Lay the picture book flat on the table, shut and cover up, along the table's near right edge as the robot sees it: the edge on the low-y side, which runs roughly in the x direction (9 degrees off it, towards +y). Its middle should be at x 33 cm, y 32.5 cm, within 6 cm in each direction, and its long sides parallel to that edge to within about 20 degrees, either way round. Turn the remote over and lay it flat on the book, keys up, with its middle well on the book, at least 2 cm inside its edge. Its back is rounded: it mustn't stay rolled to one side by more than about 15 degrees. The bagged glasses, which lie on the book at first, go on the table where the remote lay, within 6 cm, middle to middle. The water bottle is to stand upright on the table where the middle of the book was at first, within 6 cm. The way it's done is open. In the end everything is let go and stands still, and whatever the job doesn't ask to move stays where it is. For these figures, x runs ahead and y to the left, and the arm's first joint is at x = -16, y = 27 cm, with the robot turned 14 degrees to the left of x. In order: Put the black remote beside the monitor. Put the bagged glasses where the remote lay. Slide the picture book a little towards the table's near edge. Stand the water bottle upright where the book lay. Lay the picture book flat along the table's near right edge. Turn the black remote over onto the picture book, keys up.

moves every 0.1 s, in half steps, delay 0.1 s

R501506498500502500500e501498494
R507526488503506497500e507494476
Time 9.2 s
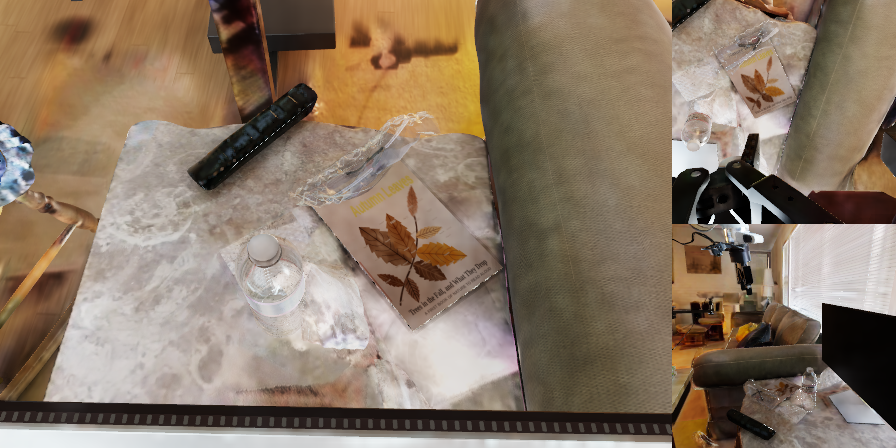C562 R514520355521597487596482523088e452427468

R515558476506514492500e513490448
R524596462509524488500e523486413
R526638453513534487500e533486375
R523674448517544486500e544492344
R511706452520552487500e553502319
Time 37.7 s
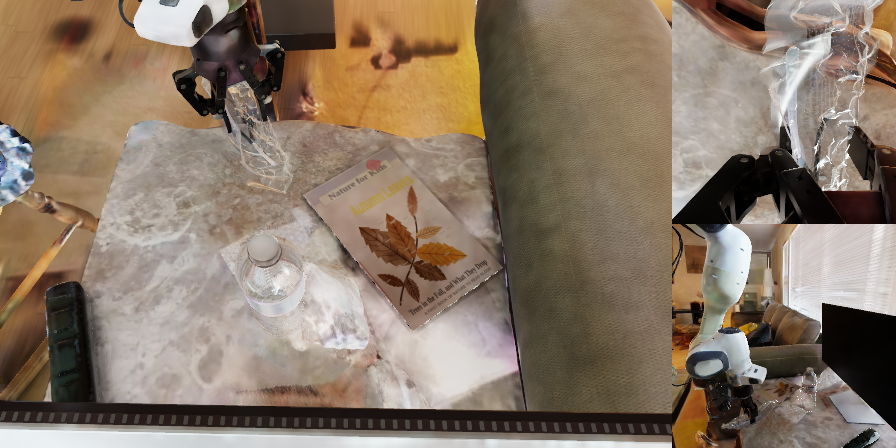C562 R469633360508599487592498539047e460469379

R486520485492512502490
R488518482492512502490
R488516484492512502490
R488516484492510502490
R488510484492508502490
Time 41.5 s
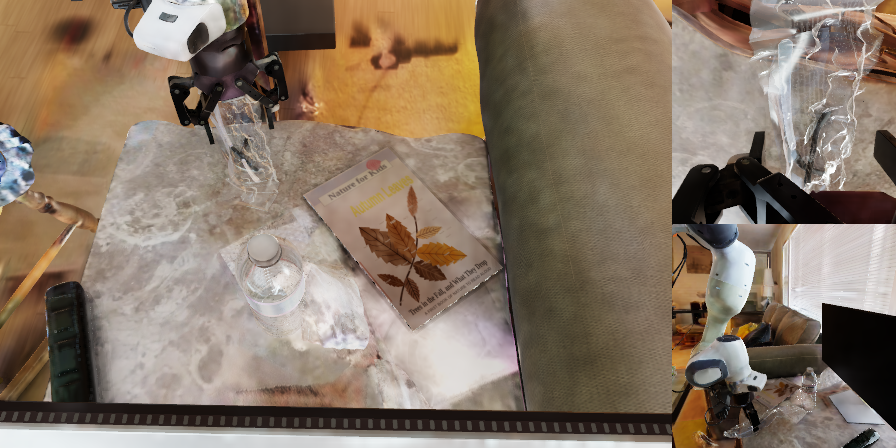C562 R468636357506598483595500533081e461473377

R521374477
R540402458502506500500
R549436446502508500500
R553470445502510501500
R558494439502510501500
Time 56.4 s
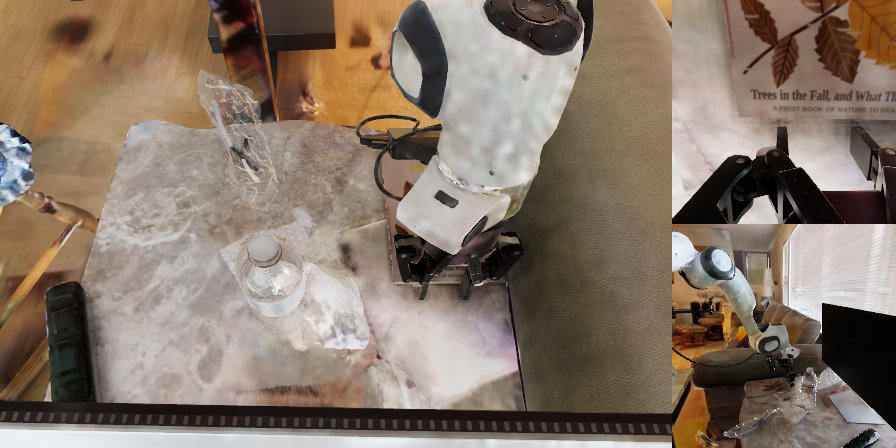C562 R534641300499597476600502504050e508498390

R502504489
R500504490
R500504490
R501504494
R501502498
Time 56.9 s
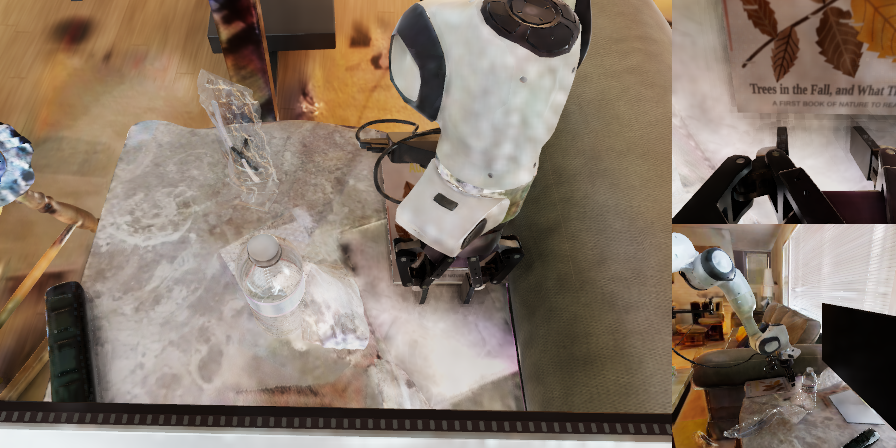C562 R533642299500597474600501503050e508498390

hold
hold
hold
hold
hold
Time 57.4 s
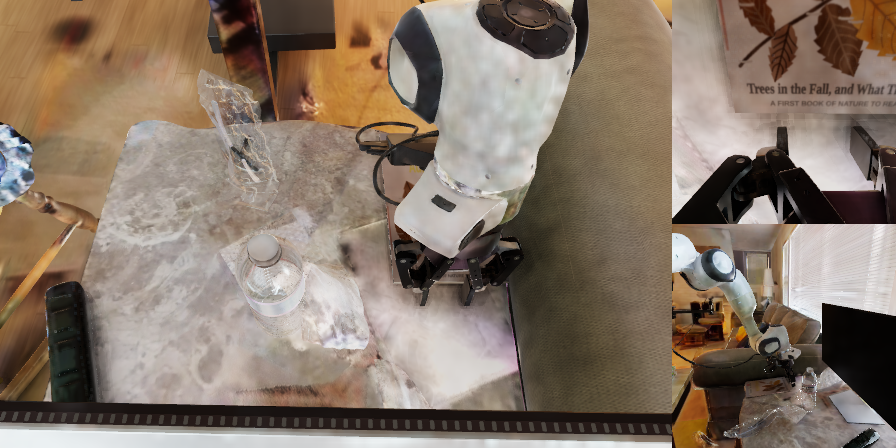C562 R534642299501597474600500503050e508499390

hold
R500498508
R500498516
R497496530
R491496541500502500500
R486496553
R485492559502506501500
R483494568505506503500
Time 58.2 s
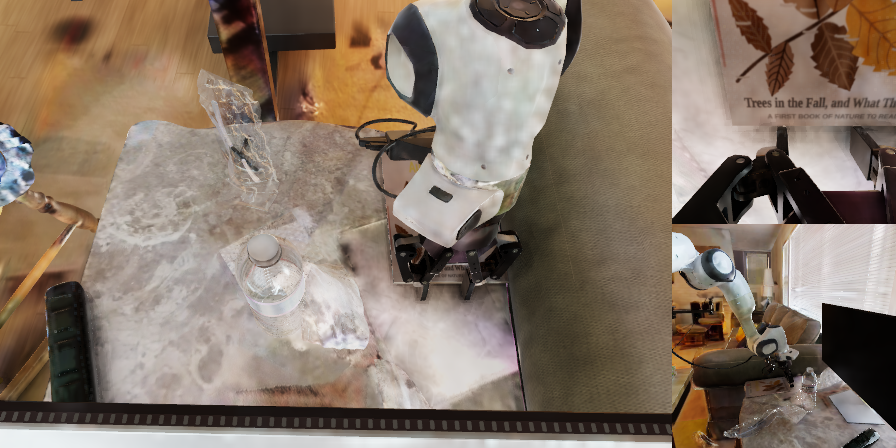C562 R534643302502596472600499503050e508498390

R482496572505508503500
R482496574504508501500
R481494576504508501500
R479494579505508503500
R479496579505508503500
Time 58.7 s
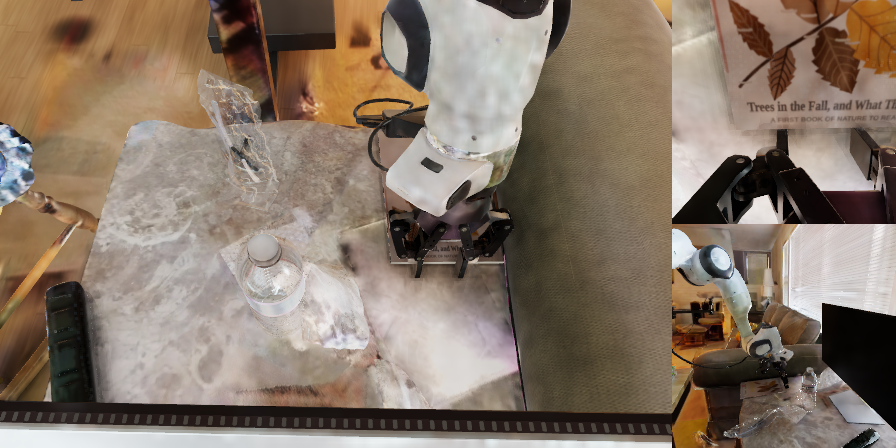C562 R533643310501596472600499501050e510494392

R479494579505508503500
R479494577505510503500
R479494577505510503500
R479494577505510503500
R481450562502508501500
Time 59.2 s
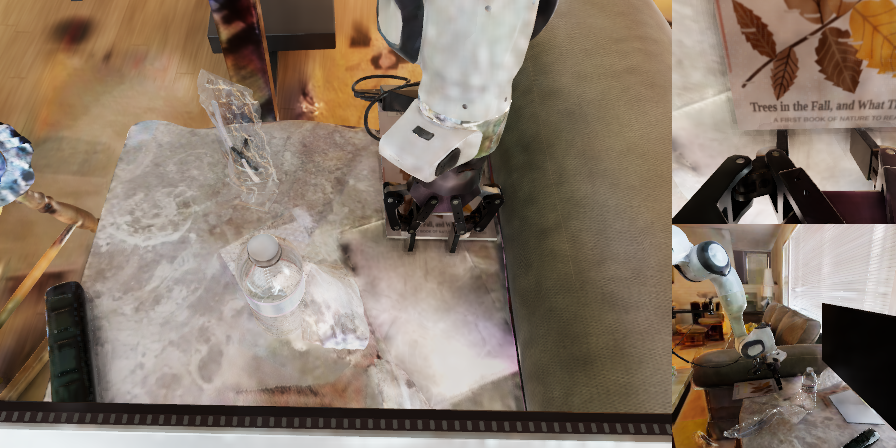C562 R531643319500596473600499497050e511489395

R482404547502506501500
R478362530504504501500
R473334517505502503500
R453330509511500504500
R435338505515496505500
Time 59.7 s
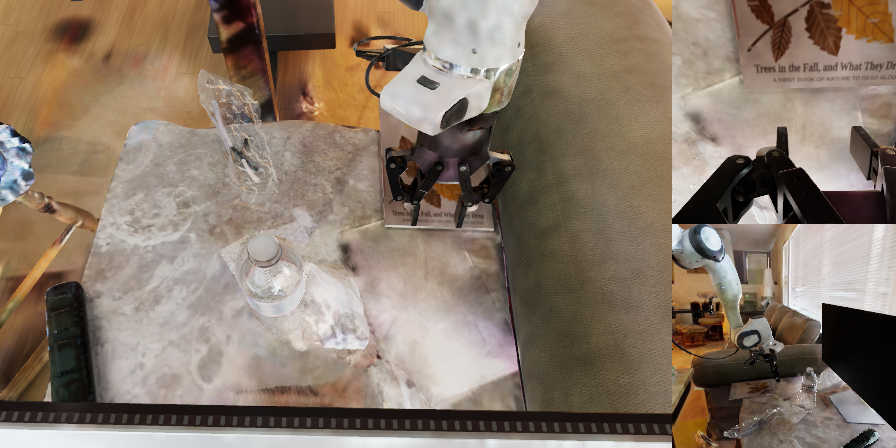C562 R531624319500596471600499496050e509476399

R418350499519492504500
R408362493519488504500
R403370488521486503500
R402374486521486501500
R408396484519488502500
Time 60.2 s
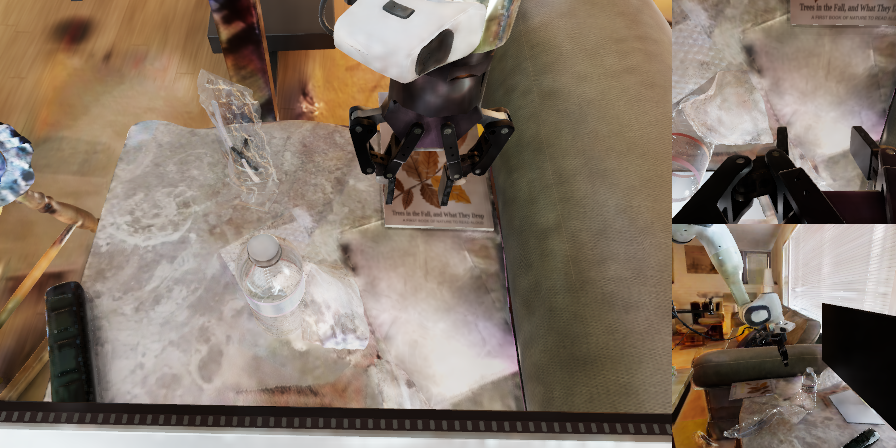C562 R517600310500598478600500500050e498458402

R412418485516490500500
R419438488515490501500
R420464484513492501500
R420480475511494502500
R423490471509494502500
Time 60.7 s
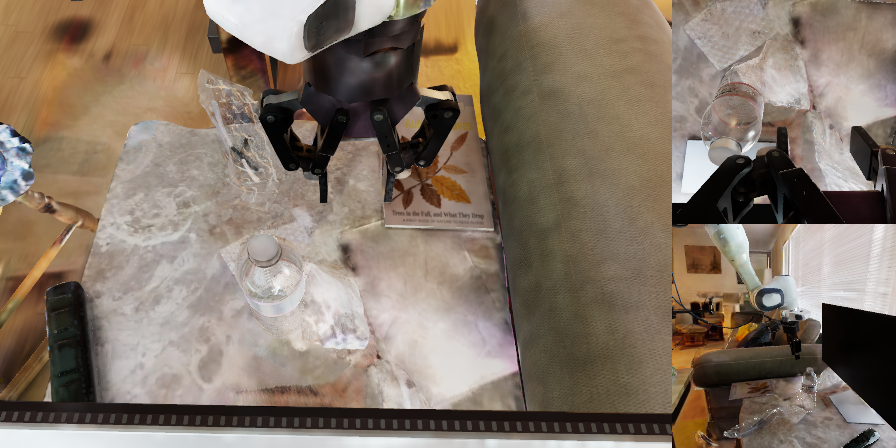C562 R501588303501598483600499503050e487450402

R444496480509494502500
R455500484509494502500
R466506485507496503500
R468510487507496503500
R471512488506496501500
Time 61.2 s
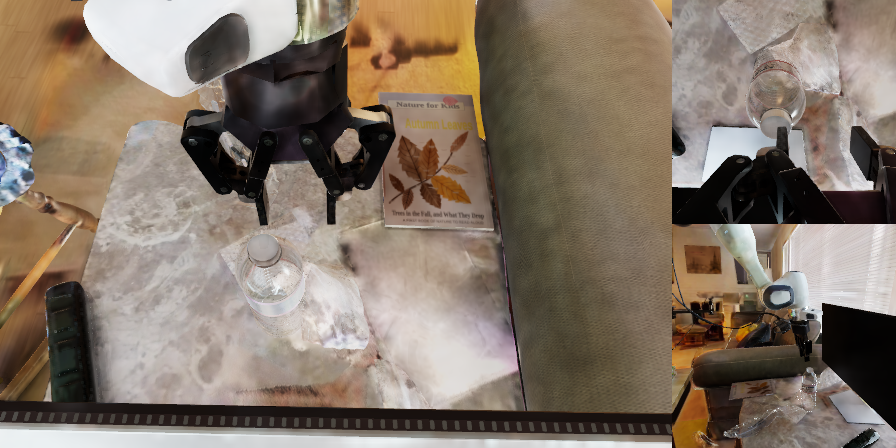C562 R491586297501599483600500504050e483451398

R473512492506496501500
R478510495508496500500
R483508498508496500500
R487506499508496500500
R487506499506496501500
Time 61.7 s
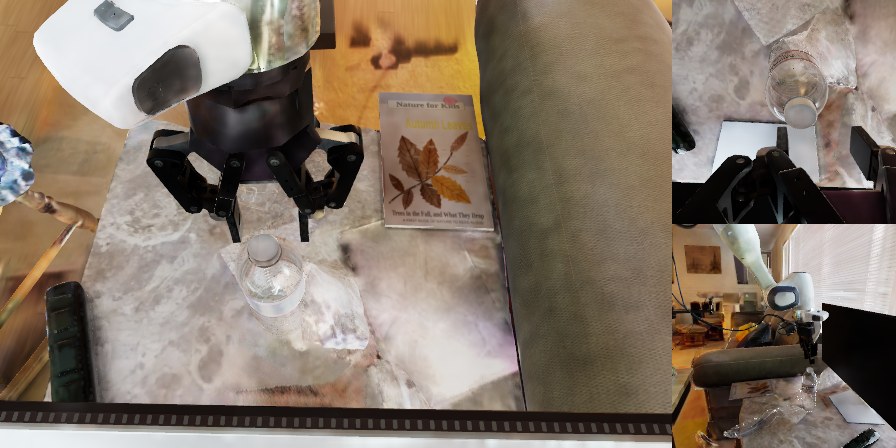C562 R487587294500599483600500504050e481452396

R487506499506496501500
R490506502506498501500
R495506505506498499500
R498506509506496499500
R500506510508496498500
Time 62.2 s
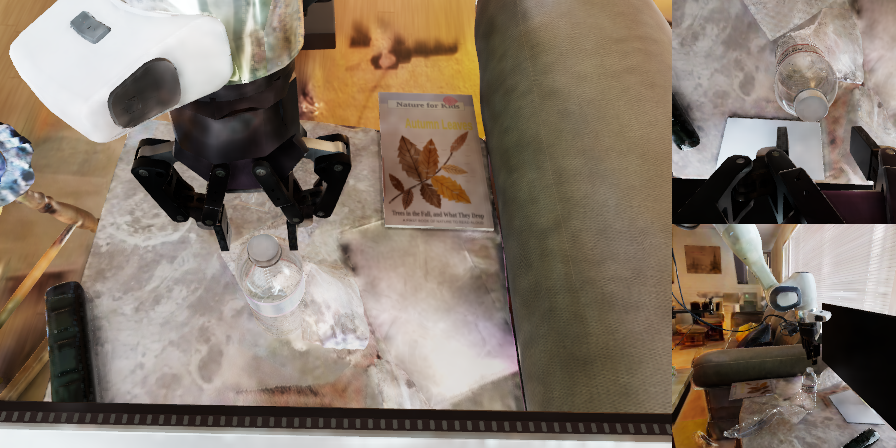C562 R485587293500599483600501504050e481453395

R500506510506496501500
R500506510506498501500
R502504508
R501502506
hold
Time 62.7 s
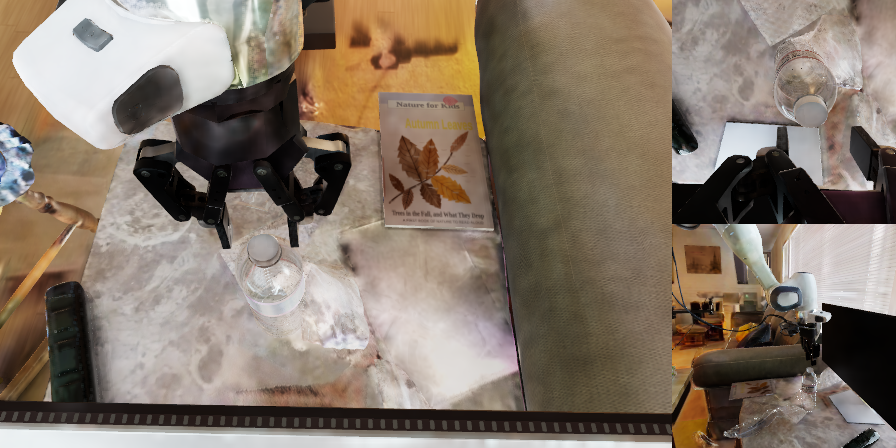C562 R485588294500599486600500505050e481453395

hold
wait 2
R496516501
R496528499
R496536499
R497538495
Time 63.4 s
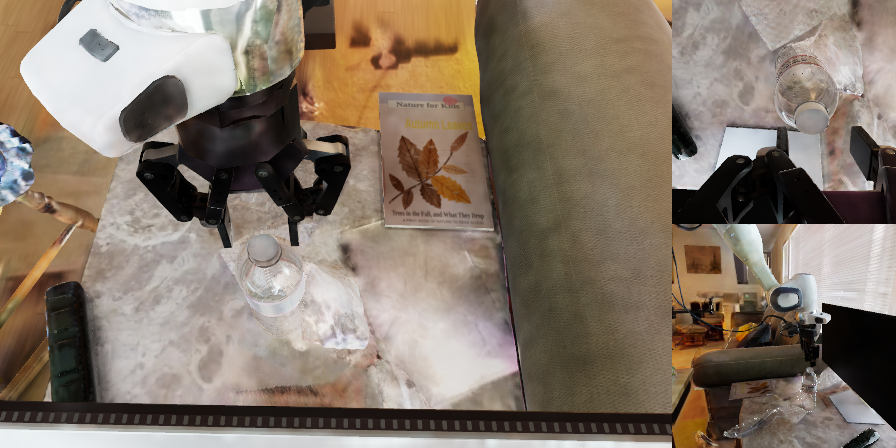C562 R485590295500599487600501506050e481454395

R498532492
R500526490
R501522487495500497500
R501522487495500495500
R501522487495500495500
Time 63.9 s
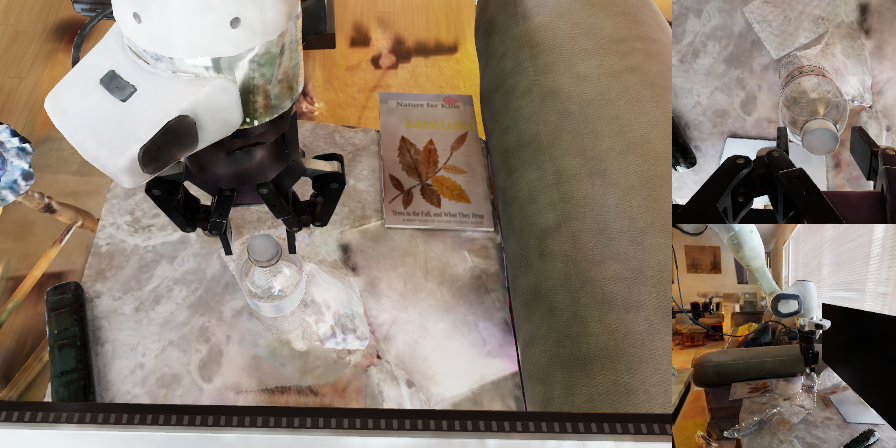C562 R484596295499599489600502506050e482457392

R501518487495502497500
R502512489493502497500
R506506488493502497500
R506502490493502497500
R506500490493502497500
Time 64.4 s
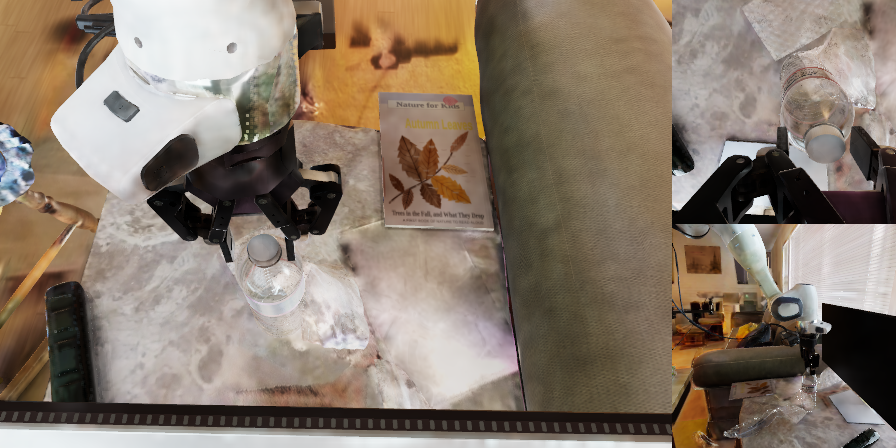C562 R484598295499599489600501506050e482459391

R504500491493502497500
R503500495
hold
hold
R499500504
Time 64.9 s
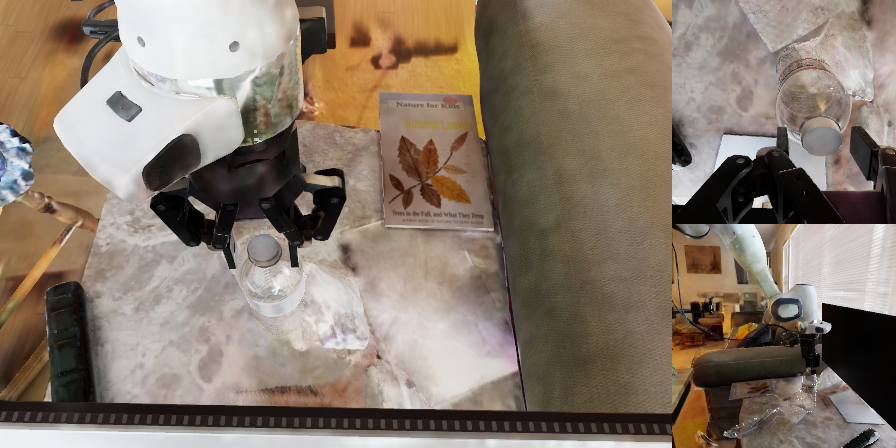C562 R484598293500599486600501505050e482459391

R499500504
R501500504
hold
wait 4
R500496502502500500460
R500496502502500500460
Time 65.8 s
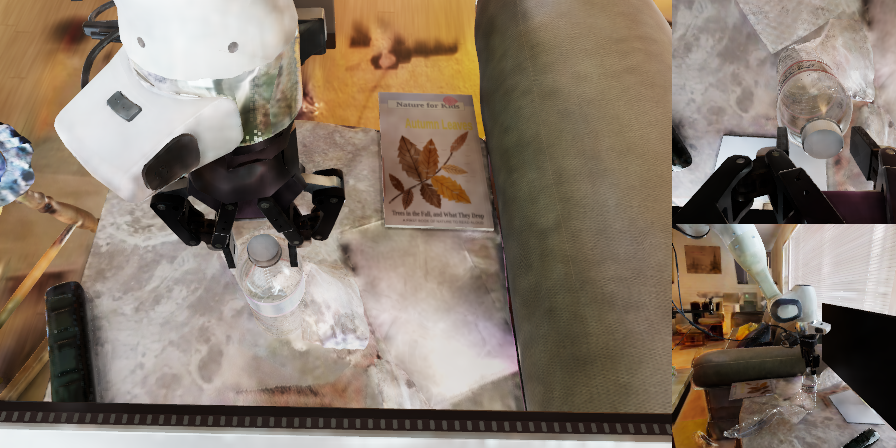C562 R484598294500599486600501505048e482459390

R500496502502500500460
R500496502502500500462
R500498502502500500470
R499498502502500500470
R499498502502500500470
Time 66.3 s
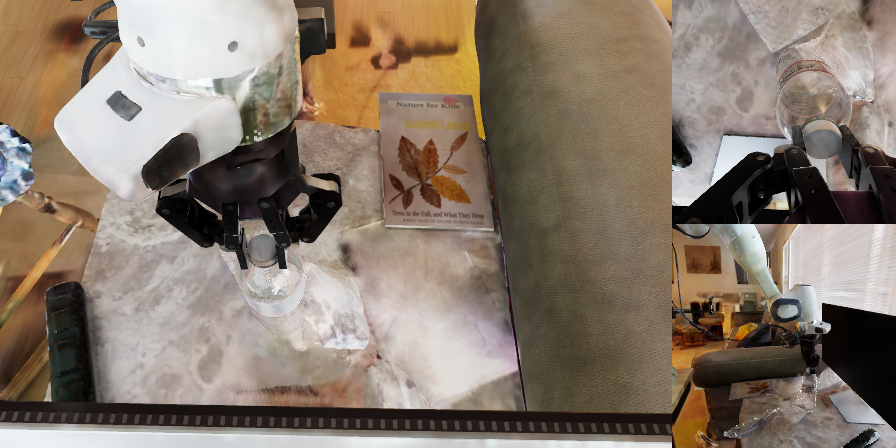C562 R484598293500599486600501505030e481459391

hold
hold
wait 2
R500454500
R500408500
R513372505
